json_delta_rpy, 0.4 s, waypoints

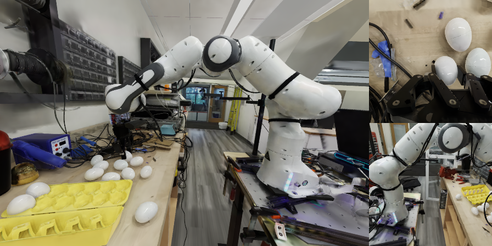R 695 -81 38, -13 1 -99, 6 100 0, 44. Camera 381 470 337, 4 -98 -20, -100 -5 5

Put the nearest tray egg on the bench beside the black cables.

{"arm": {"position": {"x": -3.4, "y": 0.3, "z": 2.5}, "rotation": {"roll": 0.1, "pitch": 0.5, "yaw": -0.1}, "grip": 0.04}}
